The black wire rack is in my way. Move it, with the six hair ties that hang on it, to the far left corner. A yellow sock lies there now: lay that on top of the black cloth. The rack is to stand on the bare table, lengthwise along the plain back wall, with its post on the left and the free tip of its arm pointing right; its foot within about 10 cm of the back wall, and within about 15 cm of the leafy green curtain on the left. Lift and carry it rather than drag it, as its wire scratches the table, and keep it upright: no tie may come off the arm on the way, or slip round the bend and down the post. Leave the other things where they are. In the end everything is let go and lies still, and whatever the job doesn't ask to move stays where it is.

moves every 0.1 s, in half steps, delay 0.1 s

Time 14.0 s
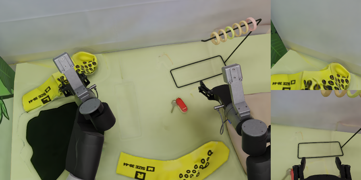C571 R561738341481558579597498525071e590731217 L446749345458565563583500556048e456729229

L496462492508504504490
L497452490510504507490
L495444490512502509490
L497444490512504507490e505506482
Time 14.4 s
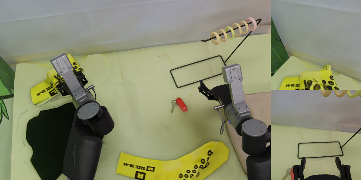C571 R561738341481558579597498525071e590731217 L445739343456558568584500554048e455729227

L497442488512504507490e507506480
L499444486512504505490
L495444480514504507490
L493444474516504509490
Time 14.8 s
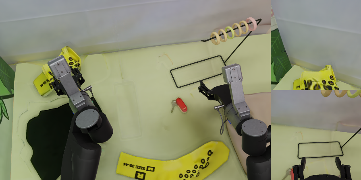C571 R561738341481558579597498525071e590731217 L444727341455550574585499552048e454730223

L494454458514502509490e497508450
L493464446514502509490e499508436
L492484433512500505490
L488494427510498505490
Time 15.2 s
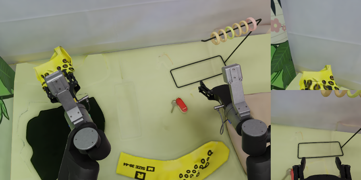C571 R561738341481558579597498525071e590731217 L441718331452538579586499552048e452731213

L495502452
L497504452504502504490e503496438
L493500440508500504490e500492418
L495508450
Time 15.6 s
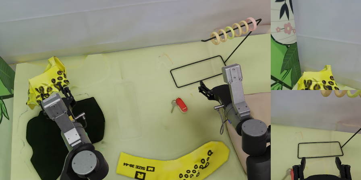C571 R561738341481558579597498525071e590731217 L440717319451532581585499552048e449730199

L499514450502498502490
L499516438
L502518456
L510530468e514490459
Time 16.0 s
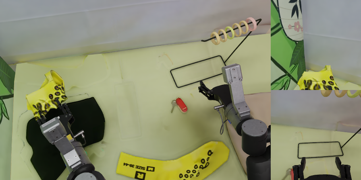C571 R561738341481558579597498525071e590731217 L439719310450531581585499553048e448727187

L520544467496498498490e524490455
L530564468490498493490
L531564478490498493490
L531562484490498493490
